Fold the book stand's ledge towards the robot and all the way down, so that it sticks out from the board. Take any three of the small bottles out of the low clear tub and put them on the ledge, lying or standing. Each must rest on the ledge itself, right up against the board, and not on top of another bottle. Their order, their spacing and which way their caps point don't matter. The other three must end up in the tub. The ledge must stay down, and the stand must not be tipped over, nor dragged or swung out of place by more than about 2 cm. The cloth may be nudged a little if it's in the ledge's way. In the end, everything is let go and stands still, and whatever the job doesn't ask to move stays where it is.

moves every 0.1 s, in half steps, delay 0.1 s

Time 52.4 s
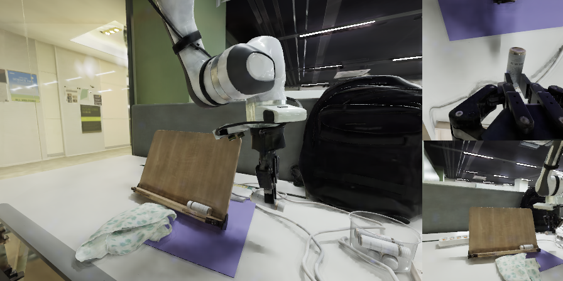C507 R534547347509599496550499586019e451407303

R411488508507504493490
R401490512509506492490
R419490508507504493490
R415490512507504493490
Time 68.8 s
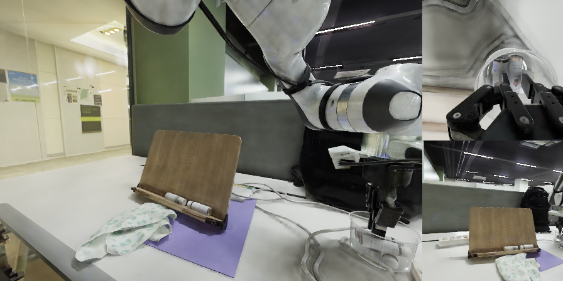C507 R594562341501600502552498585027e488451304

R514526506
R510526502
R510514502
R510498499
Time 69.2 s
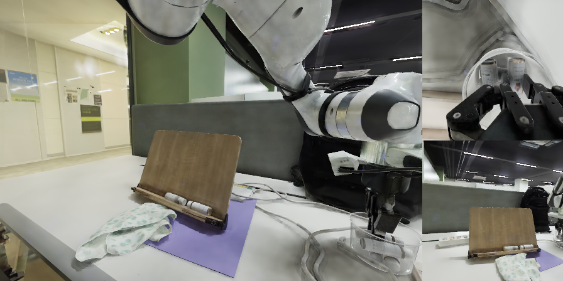C507 R595566342502600503552497585027e488454305

R507488499
R504486499
R501488499
R500488500
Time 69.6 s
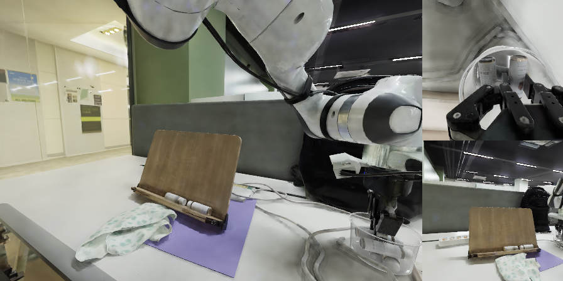C507 R596567341502600503553496585027e489456305

R499490501
R497490503
R496492501
R494494500
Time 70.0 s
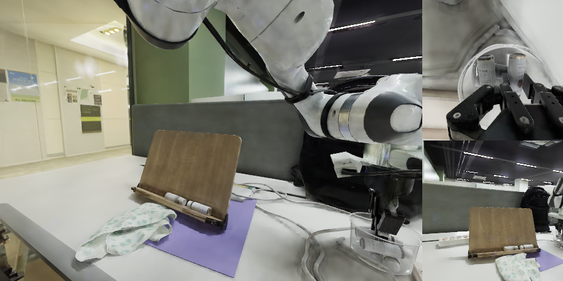C507 R597566341503600503553496585027e489456304

R493496498
R493496498
R493496498499500501473
R494496500499500501473
